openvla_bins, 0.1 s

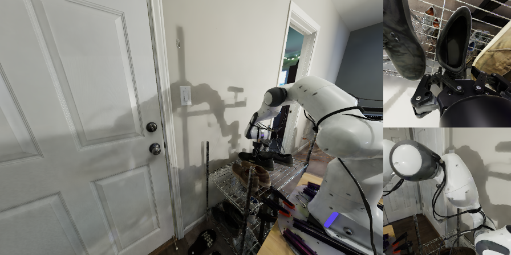R 619 286 1034, 7 97 25, -72 22 -66, 87. Camera 525, -4 -96 -27

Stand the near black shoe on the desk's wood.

129 132 128 128 127 129 255
